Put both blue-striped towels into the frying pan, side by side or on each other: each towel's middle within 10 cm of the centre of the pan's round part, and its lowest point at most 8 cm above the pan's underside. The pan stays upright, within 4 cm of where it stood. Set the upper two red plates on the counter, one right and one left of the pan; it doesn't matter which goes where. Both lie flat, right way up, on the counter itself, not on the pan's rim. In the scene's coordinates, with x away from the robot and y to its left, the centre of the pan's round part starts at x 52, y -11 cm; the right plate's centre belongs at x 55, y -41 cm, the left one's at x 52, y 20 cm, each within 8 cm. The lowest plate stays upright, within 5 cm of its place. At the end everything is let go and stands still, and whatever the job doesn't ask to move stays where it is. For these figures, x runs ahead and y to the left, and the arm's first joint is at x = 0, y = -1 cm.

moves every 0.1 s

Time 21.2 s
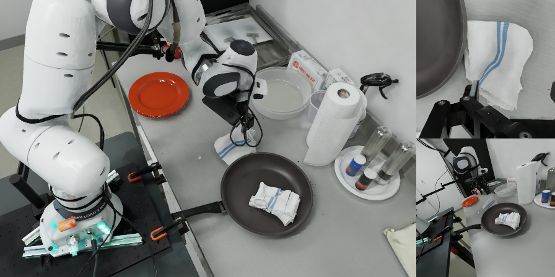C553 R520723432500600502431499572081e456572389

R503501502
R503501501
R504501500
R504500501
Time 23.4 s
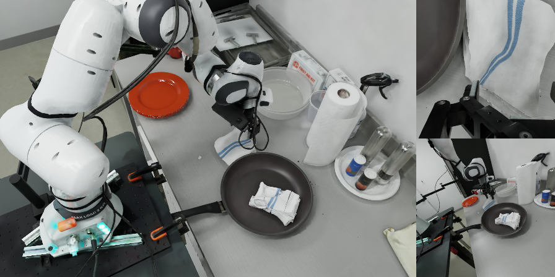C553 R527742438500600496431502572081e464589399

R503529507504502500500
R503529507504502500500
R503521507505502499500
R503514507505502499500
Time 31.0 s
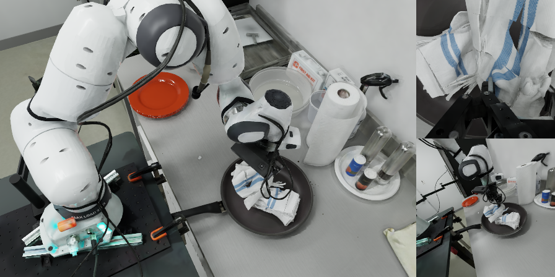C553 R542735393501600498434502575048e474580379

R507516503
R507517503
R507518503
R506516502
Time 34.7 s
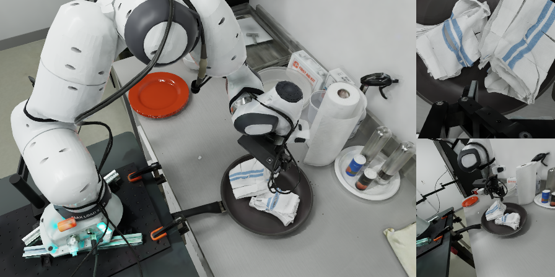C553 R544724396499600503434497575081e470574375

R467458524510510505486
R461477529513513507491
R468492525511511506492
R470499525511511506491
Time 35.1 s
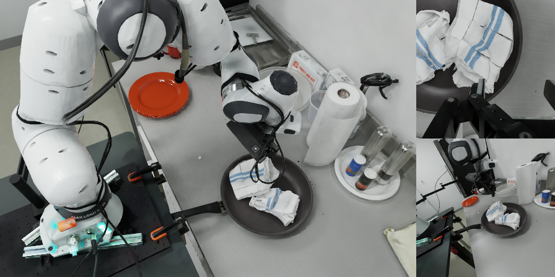C553 R534716404493599515444483581069e464567370

R471500526513512507491
R477499522511510505493
R476498524512510505492
R474497527513511506492
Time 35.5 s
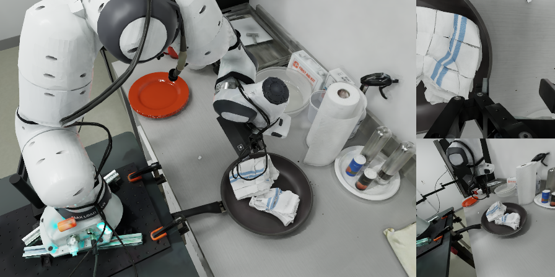C553 R526716412489595529455469584056e463566368

R479497522511509504492
R477497523512509505490
R475497526512510505491
R477498524512509505492
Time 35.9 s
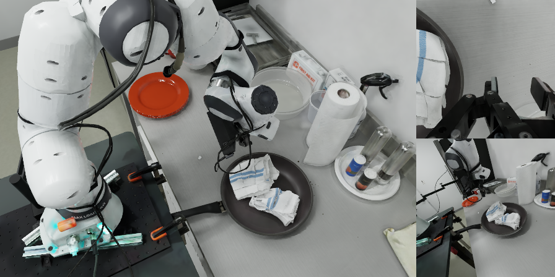C553 R517716421487590542466456583042e463565367

R475500527511506505492
R475501530510503505492
R473503534511502506493
R482504524507501505500
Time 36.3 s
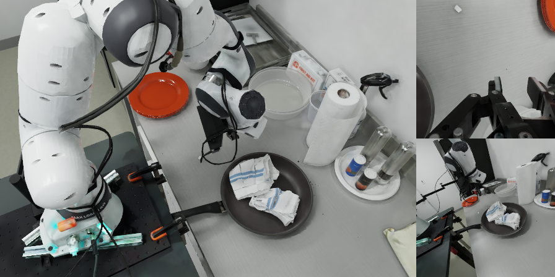C553 R509715430484584552472445579034e463565367

R483509525506498504500
R483513528505495504500
R480515536506493505500
R488514529505495504500
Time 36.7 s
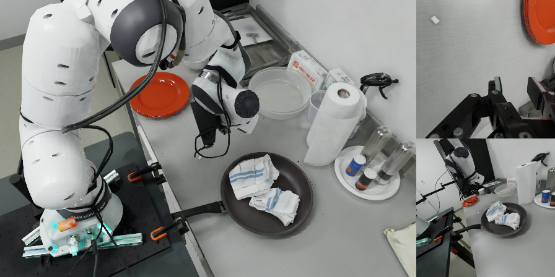C553 R501716438477580555470440574034e465567369

R489517532504492503495
R489519536503488502495
R488520538502486502500
R486523541501482502500
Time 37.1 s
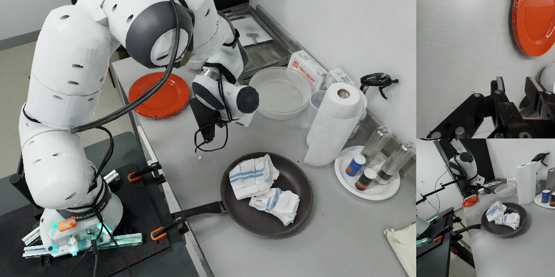C553 R496718447469577556463436568028e468571372

R484525542501481502500
R488523536500484502500
R488524537499484502500
R487525539499482502500
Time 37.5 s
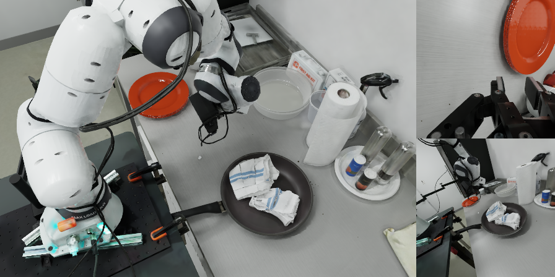C553 R490722458459576551451434558028e471576378

R490523535498485502500
R489525537498484502500
R488526538498483502500
R491525533498485502500
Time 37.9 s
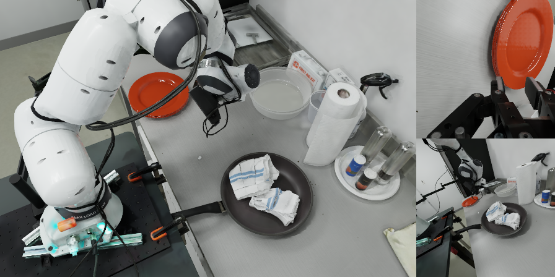C553 R484725468449574543442433547028e473583385

R491527535498484501500
R490528536498483501500
R492526532497485501500
R493526531497486501500
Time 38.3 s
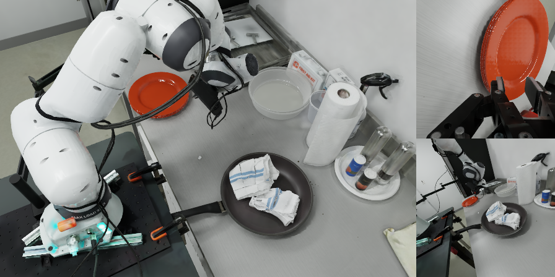C553 R479728478441573535436432535028e474591391

R495526527497488500500
R496524524497489500500
R498523520497491500500
R500521516496493500500
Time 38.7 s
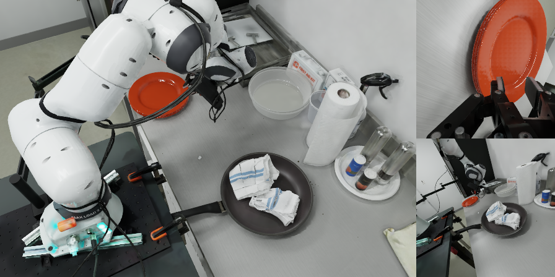C553 R475731485437572529433431526028e474597396

R502520513496494500500
R502519511496495499500
R503518510496496499500
R502518509496496499500
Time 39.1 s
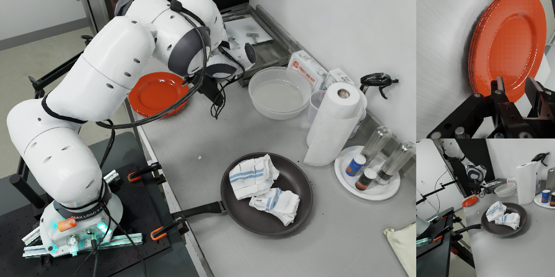C553 R474732488435572525432430522028e473601399

R502518508496496499500
R502518507496496499500
R503517504495498499500
R505516502495499498500
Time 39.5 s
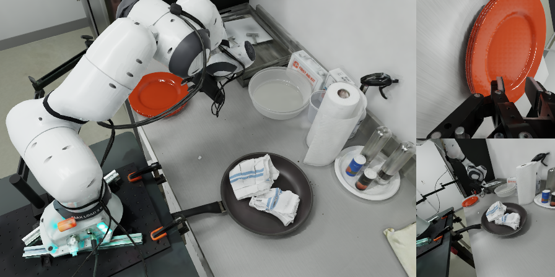C553 R473733491434571523431430519028e473604400

R505515500495500498500
R505514499495500498500
R505514498495500498500
R505514498495500498500
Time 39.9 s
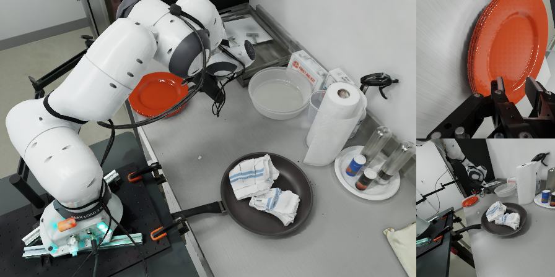C553 R474734491434572522431431520028e473605401

R504512499496500499500
R502508501
R502504501
hold
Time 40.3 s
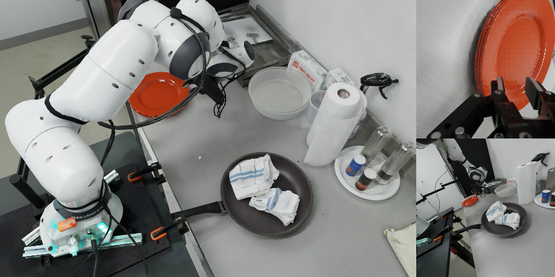C553 R474737491435573520430432522028e473607402

hold
R500498499
R499498499
R499499499
R499499499
R499499499
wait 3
R489506502
R479514506
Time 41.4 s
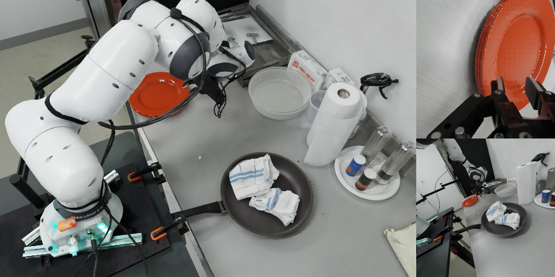C553 R474737491435573519430432522028e473608403

R469522510
R463529515
R473525514
R480526513502503499500
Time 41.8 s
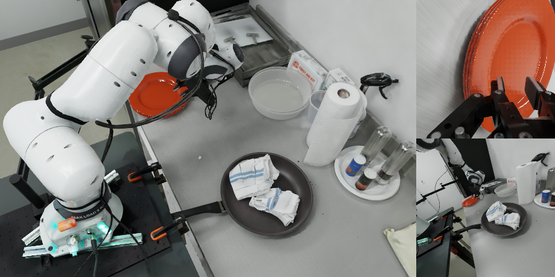C553 R464744492434573517430432521028e471611406

R488526512502504499500
R495526511502504500500
R498527511503504500500
R501521511503504500500
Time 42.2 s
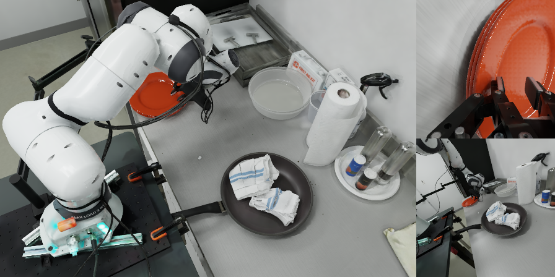C553 R461750492434573516430432522029e470615407

R502514512503504500500
R507507511503503499500
R512503509504503499500
R516503506503503499500
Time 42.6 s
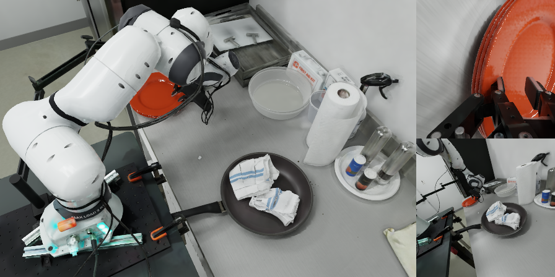C553 R462751493434573517430432522029e471617407

R518503503503503500500
R519503501503502500500
R520503500503502500500
R520498498
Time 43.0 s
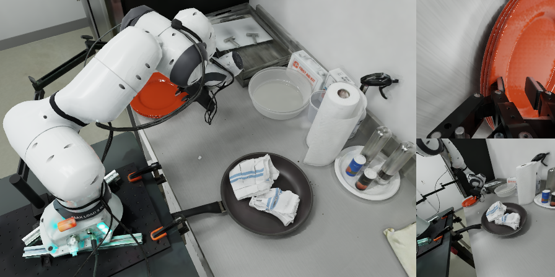C553 R466751493435574519430432523028e472617406

R521493497
R527494494
R532495491
R526497492
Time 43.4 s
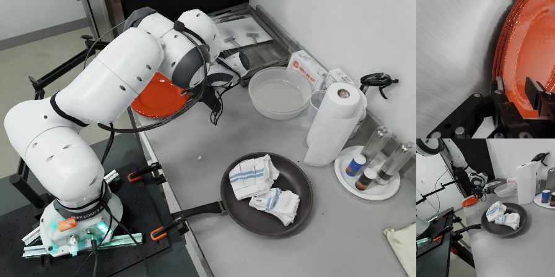C553 R473750491436574520430433524028e473617405

R521502493
R517508495
R511509498
R504512501
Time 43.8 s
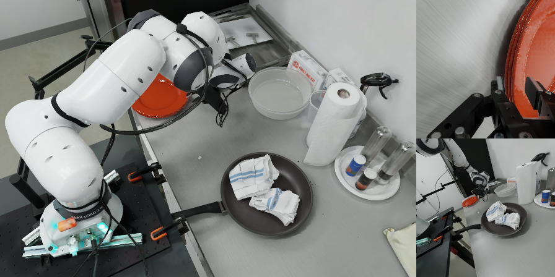C553 R478750489436574520430433524028e475618404

R498513503502498501500
R494512505502498501500
R492509507503498501500
R492507508503499500500
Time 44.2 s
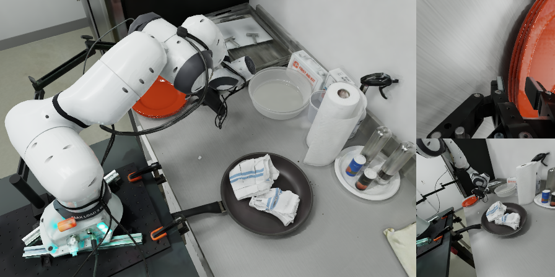C553 R476753489435573519431432524028e475620404

R492505508503499500500
R492505508
R492506508
R494506507
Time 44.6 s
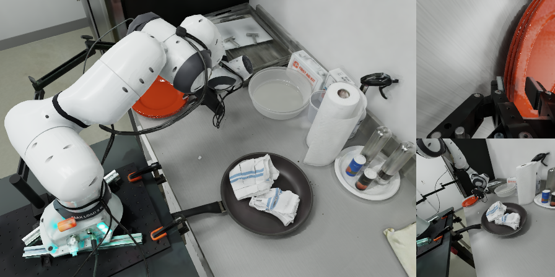C553 R473753490434573518431432523028e474620405

R497506507
R499505506503501499500
R501505506503501499500
R501504506503501499500
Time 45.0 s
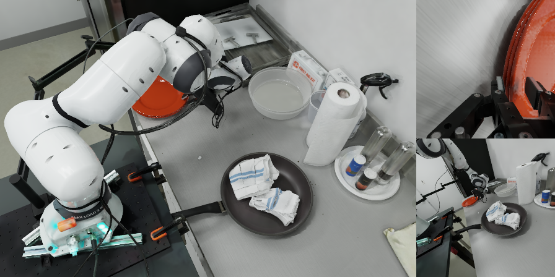C553 R473753490434573518431432523028e474620405

R501504506503501499500
R501504506503501499500
R500503504
R501502503
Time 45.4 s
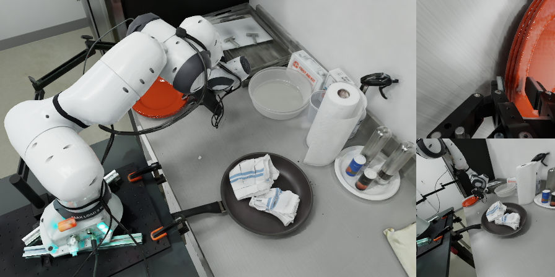C553 R473754491435574519430432522029e474621405

R501500502
R501498502
R501498501
hold
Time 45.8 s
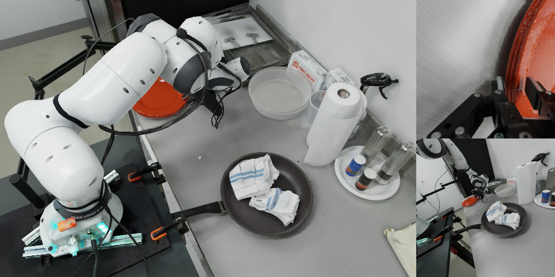C553 R473754492435573520430432522029e474621405

hold
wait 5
R501491499
R503483498
R497476500
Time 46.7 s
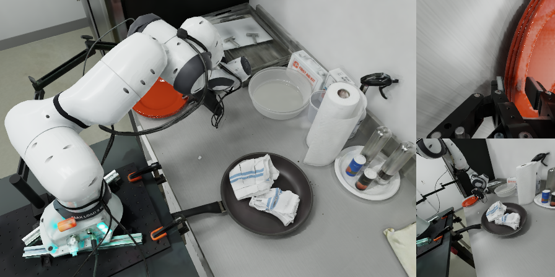C553 R473753492435573521430432522029e474621405

R491471501
R476475503
R464482503
R465495501497500499500
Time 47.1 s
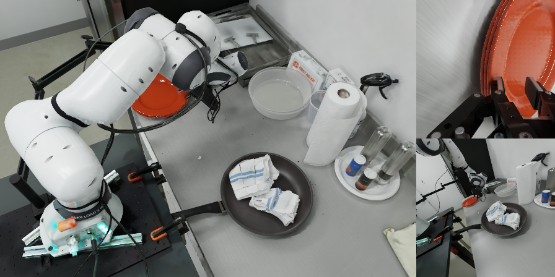C553 R468748496434571522431430520029e473617405

R471506499496500498500
R482514497496500498500
R492517496497501498500
R498514497497502499500
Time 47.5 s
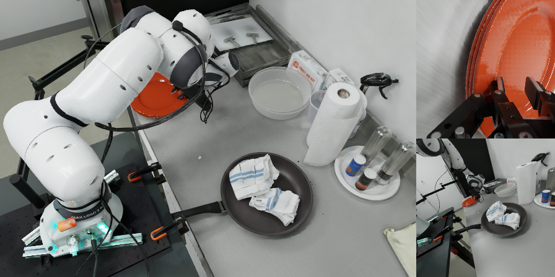C553 R461751495434572521431431520029e472618407

R501510497497502499500
R507504498
R513503496
R518502495
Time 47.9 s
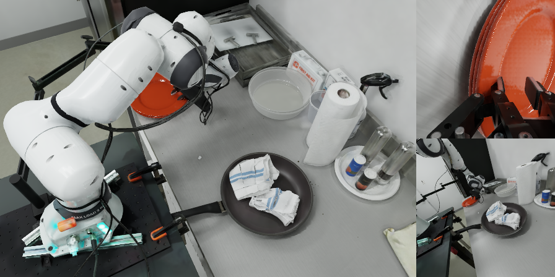C553 R462752495434572521431430520028e472618407

R522502493
R523502491
R523502489
R522497489497499499500
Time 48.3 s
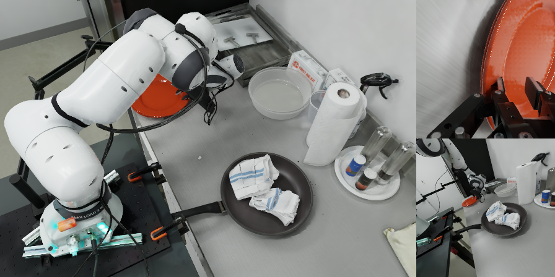C553 R467751495434572523431430522028e473618405

R521492488497498499500
R526493486497498499500
R531494483497497499500
R525495484497497498500
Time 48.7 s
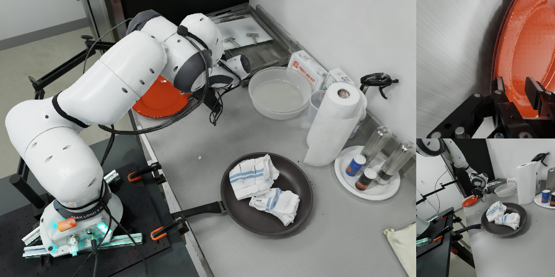C553 R473750494435572524432430522028e475619404

R522502485497497498500
R516507486497496499500
R507510490497496499500
R500512494497496500500
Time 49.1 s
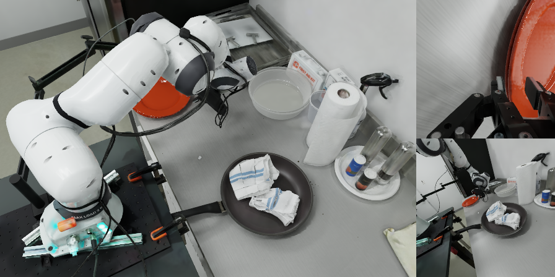C553 R478751491435572524431431523028e476619403

R497510495498496500500
R494508497498496499500
R493505498498497499500
R492503500498497499500
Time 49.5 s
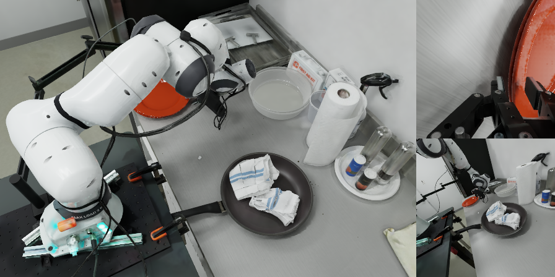C553 R476753491434572523432430522028e476621403

R491503501498497498500
R491504501498497498500
R491505501498498498500
R493505499498498498500
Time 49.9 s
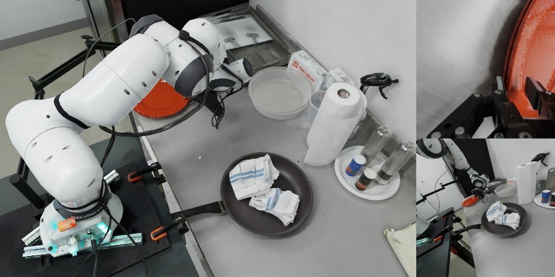C553 R473753492434571523432430521028e475621404

R497504499498499498500
R499504498498499498500
R500503498498499498500
R500503498498499498500
R500503498498499498500
R500503498498499498500
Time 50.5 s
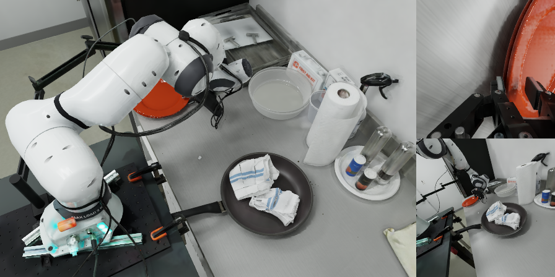C553 R473754492434571522432430521028e475622404

R500502498498499498500
R500502498498499498500
R501501498
R501500498
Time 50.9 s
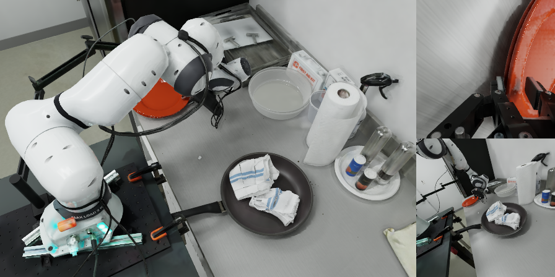C553 R472754492435573521430431521028e475622405

R502500498
R502499498
R501499499
hold
